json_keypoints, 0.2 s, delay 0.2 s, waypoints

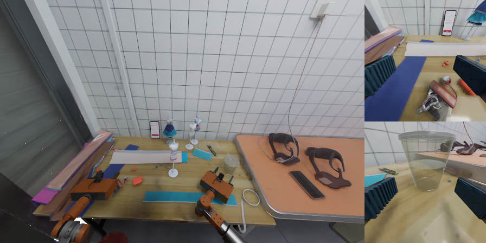R 514 -269 48, 76 -62 -18, -63 -77 0, 87. L 466 399 109, 93 2 -37, 2 -100 1, 88. Base. Camera 56 -1 739, 83 0 -56, 0 -100 2
{"right": {"points": [423.0, -193.8, 70.1, 548.1, -227.2, 47.8, 480.2, -310.0, 48.2]}, "left": {"points": [354.0, 396.8, 153.5, 466.9, 345.2, 109.7, 464.3, 453.2, 109.1]}, "base": [0.0, 0.0, 0.000]}

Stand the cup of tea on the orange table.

{"right": {"points": [455.9, -222.7, 57.5, 581.1, -256.7, 35.2, 512.0, -339.7, 35.5]}, "left": {"points": [353.7, 396.5, 152.5, 466.7, 344.9, 108.9, 464.1, 452.9, 108.3]}, "base": [-0.2, -0.2, 0.001]}
